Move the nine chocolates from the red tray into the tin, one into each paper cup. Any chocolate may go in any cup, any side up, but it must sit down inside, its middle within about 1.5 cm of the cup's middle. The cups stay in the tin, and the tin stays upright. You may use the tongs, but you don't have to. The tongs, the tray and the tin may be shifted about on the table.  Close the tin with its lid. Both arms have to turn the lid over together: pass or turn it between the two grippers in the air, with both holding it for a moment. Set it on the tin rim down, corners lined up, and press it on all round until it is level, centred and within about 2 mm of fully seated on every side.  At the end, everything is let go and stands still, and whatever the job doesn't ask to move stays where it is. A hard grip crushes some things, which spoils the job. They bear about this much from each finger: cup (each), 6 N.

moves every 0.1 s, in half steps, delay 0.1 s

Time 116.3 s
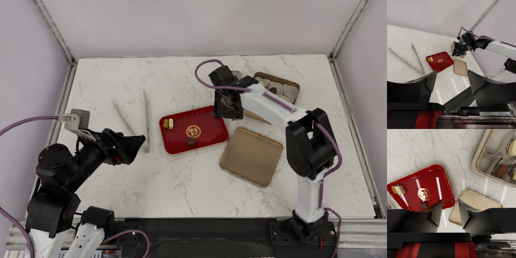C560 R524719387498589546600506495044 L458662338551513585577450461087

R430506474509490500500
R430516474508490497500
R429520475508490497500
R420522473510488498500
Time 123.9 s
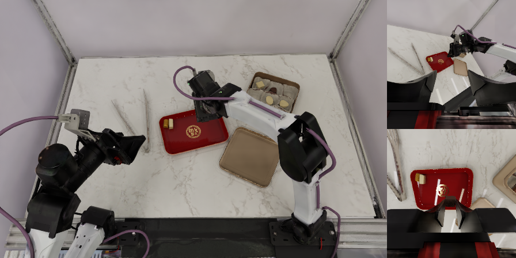C560 R507715386481583553597506525027 L458662338551513585577450461087

R561462553505464494490
R559456557507464495490
R554448561508462497490
R552448565510462498490
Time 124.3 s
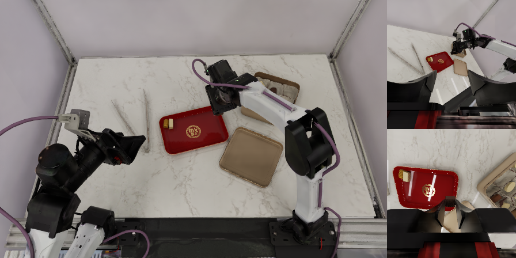C560 R521714394478585549592501539027 L458662338551513585577450461087

R555458564509462496490
R556474562505462494490
R557492560504462493490
R557500560504462496490
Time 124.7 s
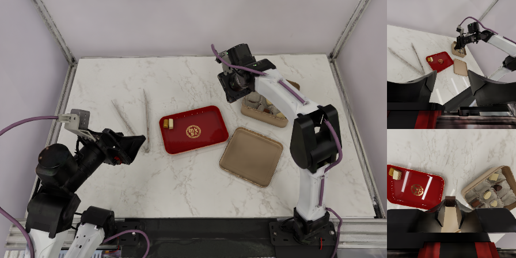C560 R533710403475584547586498550027 L458662338551513585577450461087

R555502559506464496490
R554504561507464499490
R550504566511464501490
R544506563512464504490
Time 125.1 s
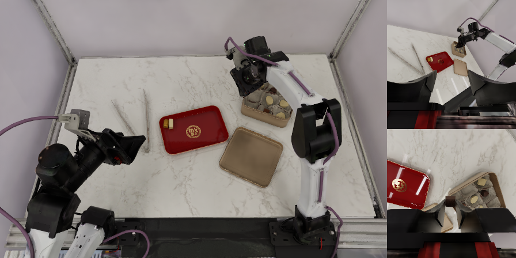C560 R544713411471585543579496561027 L458662338551513585577450461087

R536506557512468504490
R527500549509470505490
R516494544509474505490
R509490536509478505490
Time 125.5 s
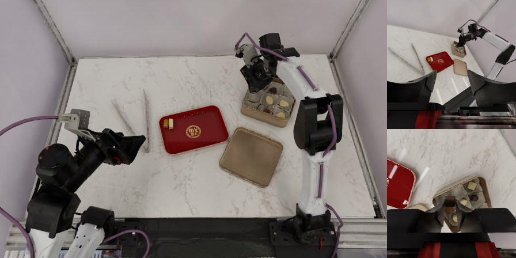C560 R552717418467585541573495569027 L458662338551513585577450461087

R503490526509482505490
R503490521508484506490
R501488525508486506490
R502488528508488506490
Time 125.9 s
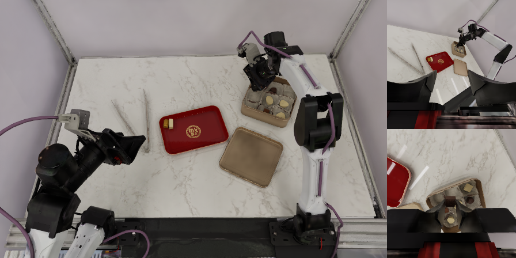C560 R555718420464585539569495573027 L458662338551513585577450461087

R503490526509490505490
R503490524507490504490
R502490523506490505490
R498488521506490505490
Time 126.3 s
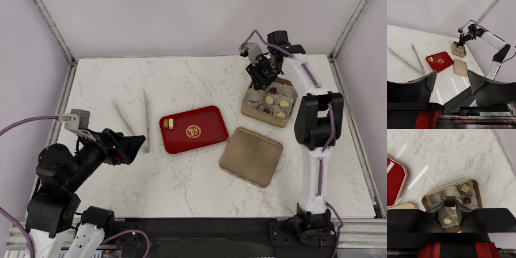C560 R557718422463584539567494574027 L458662338551513585577450461087

R494488517506492505490
R492486512506494505490
R489484512506494505490
R487484513506494505490
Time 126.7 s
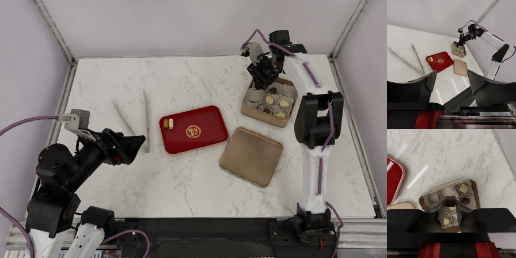C560 R558719422463584539566495575027 L458662338551513585577450461087

R488484514506494505490
R489486512506496505490
R492492507
R496498504
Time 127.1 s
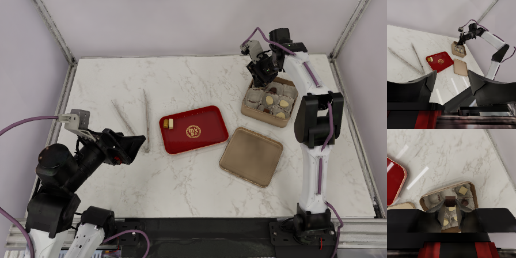C560 R556717424460583540564494576027 L458662338551513585577450461087

R498498504
R500498504
R500498504
R500498504
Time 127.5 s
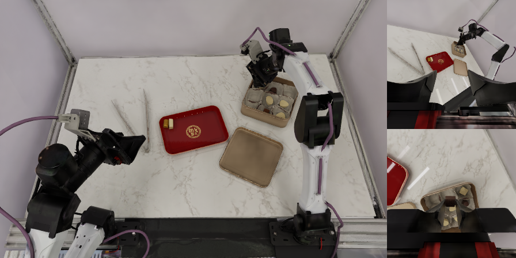C560 R556717424459582540564494577027 L458662338551513585577450461087

R500498504
R500498504
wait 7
R501524498495500497490
R501546498490500497490
R500570496484500496490
R503584490481500497490
R503578486481500497490
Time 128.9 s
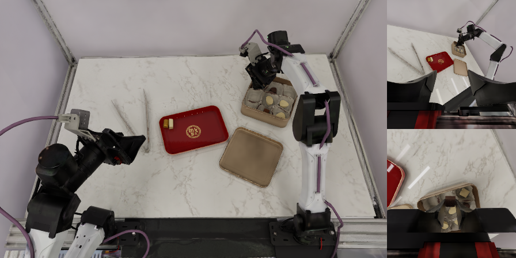C560 R556723424460584537564497577027 L458662338551513585577450461087

R504566484484500496490
R502546487488500496490
R504532488490500497490
R505520491493502496490
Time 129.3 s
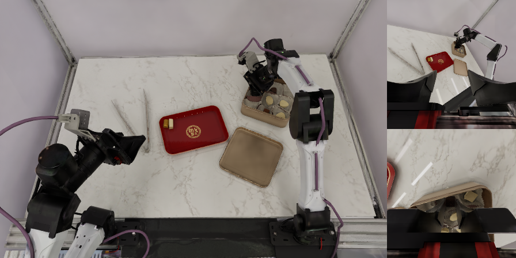C560 R556732424460586531564502577027 L458662338551513585577450461087

R505520489493502496490
R505520487492502498514
R505520487492502498506
R505520487492502498500
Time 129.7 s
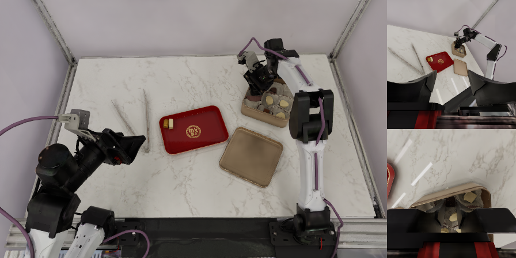C560 R556733424460586531564502577036 L458662338551513585577450461087

R505518487493500496500
R505516487493500496500
R505514487495500497500
R505514487495502497500
R505480491501500498500
R504448497509500500500
R503400499520500501500
R504354502528502503500
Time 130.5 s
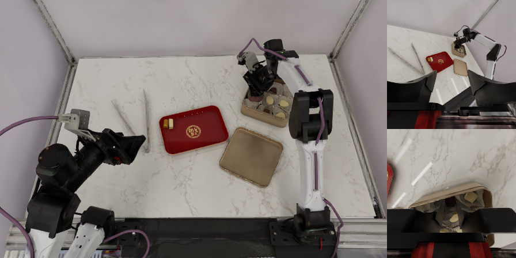C560 R556733423461587531564502577032 L458662338551513585577450461087

R502356505528500503517
R471344499532492507517
R440352485529484508513
R416388471521478508500
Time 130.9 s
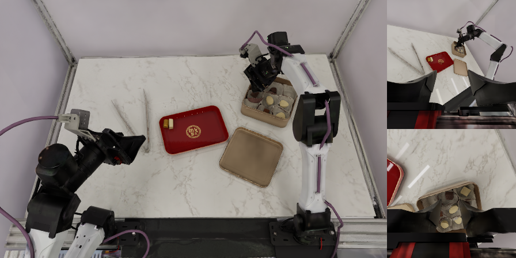C560 R556719424461583539564495576049 L458662338551513585577450461087

R393418459516472508500
R383444452509468509500
R409458458507474508500
R416458466509476509500
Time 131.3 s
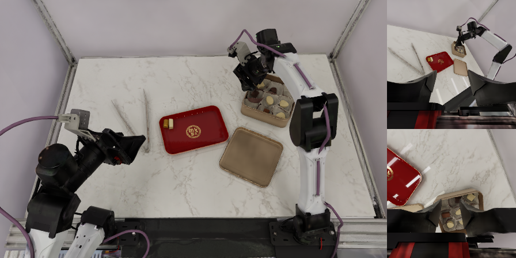C560 R542715419455582536555494583049 L458662338551513585577450461087

R418462467509476509500
R405462463510472512500
R412454471512474513500
R407458471512472513500
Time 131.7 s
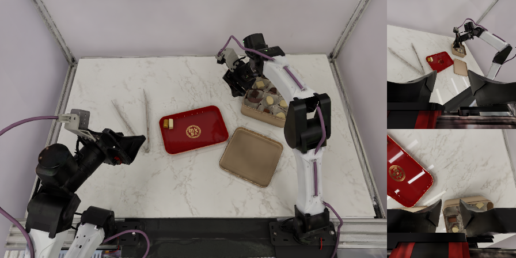C560 R532717413452583529548497588049 L458662338551513585577450461087

R408460474512472513500
R401468470512470513500
R413470476512474513500
R408478474511472514500
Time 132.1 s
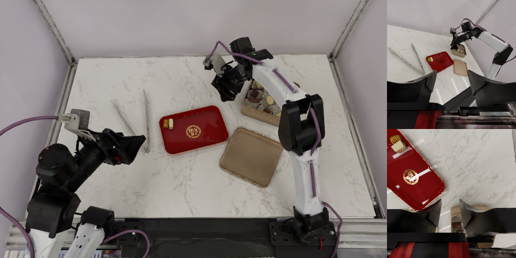C560 R522717409448582524538497592049 L458662338551513585577450461087

R406486473509472513500
R401494470506470514500
R413498474505474512500
R407500471504472511500
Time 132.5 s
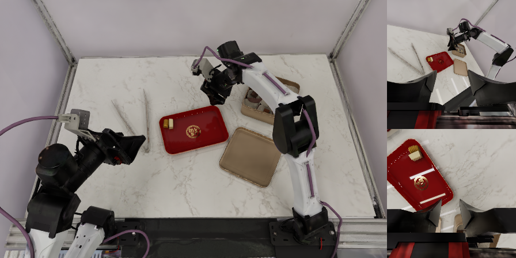C560 R513718405444581520530497595049 L458662338551513585577450461087

R405494474505472512500
R394486475508470515500
R408478478508474515500
R406478473506474514500
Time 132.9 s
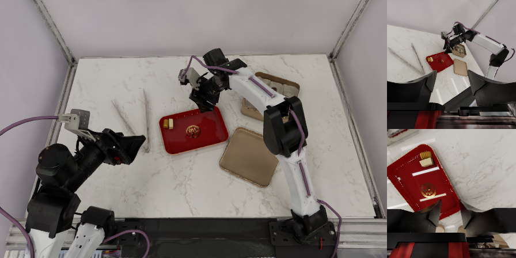C560 R501724400442581511519500598049 L458662338551513585577450461087

R404480473505472516500
R396482472505470516500
R413482469503474513500
R421488462501476512500
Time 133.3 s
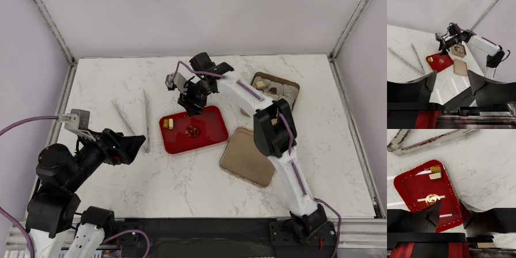C560 R491725399439579507510499599049 L458662338551513585577450461087

R430488465501478512500
R436486472501480512500
R438484475504482511500
R448482478502484510500
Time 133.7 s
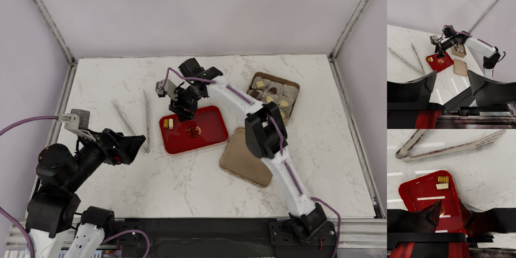C560 R482729395438578502503500600049 L458662338551513585577450461087

R455482477502486510500
R460478482502488510500
R462480483504490511500
R461480485504490511500
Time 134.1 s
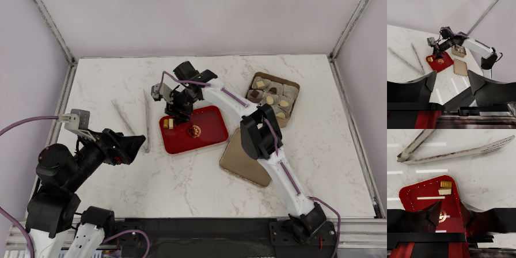C560 R480731393438579500500501600049 L458662338551513585577450461087

R459480484504490511500
R458484485504490511500
R459484488504490511500
R463476493504492513500
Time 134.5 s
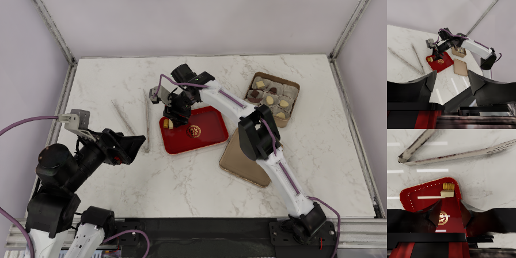C560 R478734391439579498499502600049 L458662338551513585577450461087

R464466495506492514500
R468460497506492514500
R469462495506492514500
R469460495506492514500
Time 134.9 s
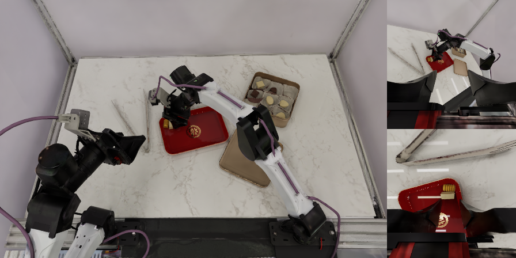C560 R478734391439579498499502600049 L458662338551513585577450461087

R469462495506492514500
R471462494505494512500
R479466498506496510500
R486470502505498507500
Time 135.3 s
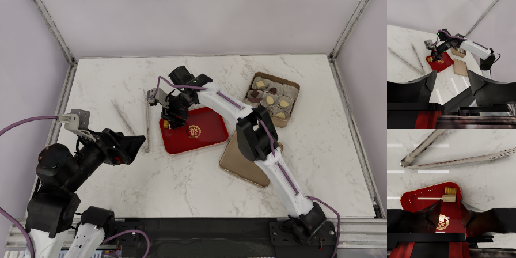C560 R474733390436577496496502600049 L458662338551513585577450461087

R493474505504498504500
R501478507
R502480505
R507494499
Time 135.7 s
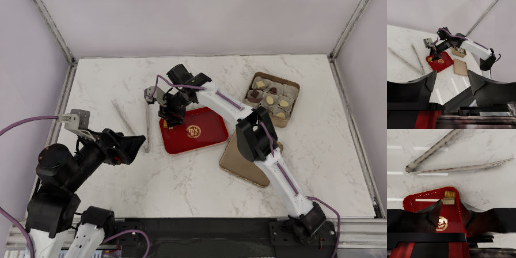C560 R472730391434575498495498600049 L458662338551513585577450461087

R511500496
R511500496
R508500497
R507500499
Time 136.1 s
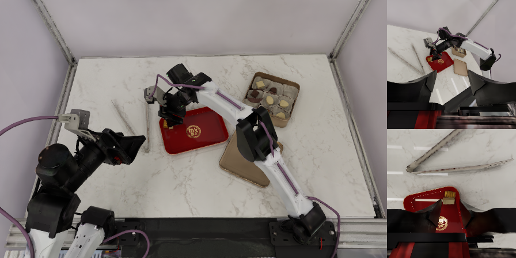C560 R473730391434575497495499600049 L458662338551513585577450461087

R506498501
R505498503
R503498504
R503500504
